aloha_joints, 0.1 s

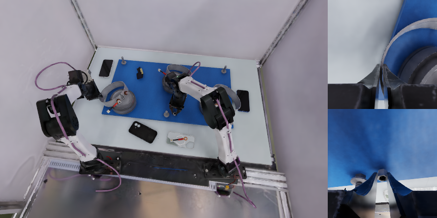R joints 32 125 95 -60 -1 52, 312 -65 34, 0 1 -100, -31 -95 -1, 17. L joints 16 103 63 -18 16 -6, 396 374 55, 57 -12 -81, 23 -92 30, 5. Camera -149 -25 937, 47 3 -88, 3 -100 -1
[0.285, 1.805, 1.096, -0.316, 0.275, -0.109, 0.06, 0.563, 2.176, 1.659, -1.046, -0.014, 0.900, 0.19]

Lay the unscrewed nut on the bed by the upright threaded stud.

[0.285, 1.805, 1.096, -0.316, 0.275, -0.109, 0.00, 0.566, 2.181, 1.660, -1.043, -0.002, 0.911, 0.00]
